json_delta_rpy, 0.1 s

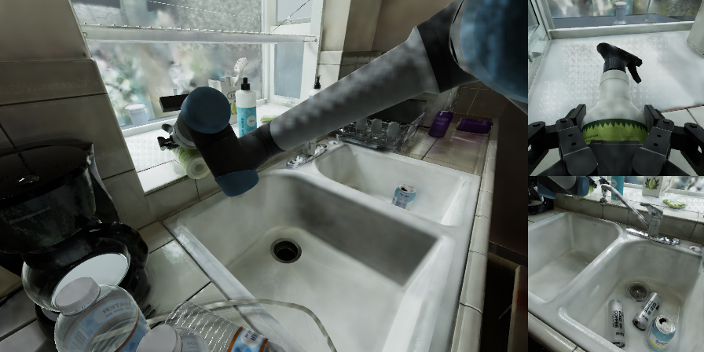R 900 252 144, 85 -18 -49, -20 -98 1, 64. Camera 341 493 370, 60 -61 -51, -72 -70 -1

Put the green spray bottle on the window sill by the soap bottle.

{"arm": {"position": {"x": 0.4, "y": -0.2, "z": -3.3}, "rotation": {"roll": 0.3, "pitch": 1.9, "yaw": 0.1}, "grip": 0.29}}
